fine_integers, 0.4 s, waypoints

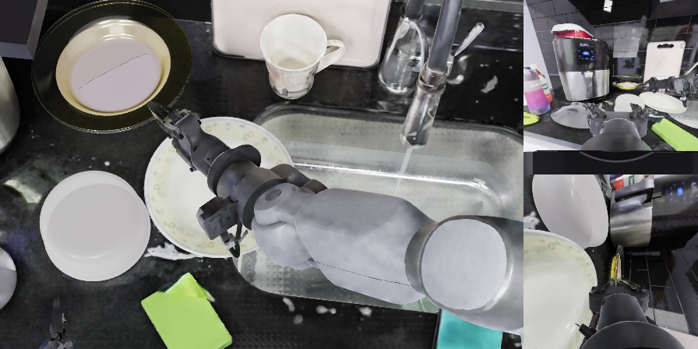R 778 -8 78, 83 45 -34, 30 16 94, 8. L 531 196 117, 95 -17 -26, -18 -98 1, 89. Camera 185 -27 1154, 39 -9 -92, -23 -97 0
77780,-826,7783,11172,18729,13189,758,53149,19629,11659,23958,-1997,18315,8940

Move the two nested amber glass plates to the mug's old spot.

77780,-826,5183,11196,18789,13013,2042,53149,19629,11659,23958,-1997,18315,8940
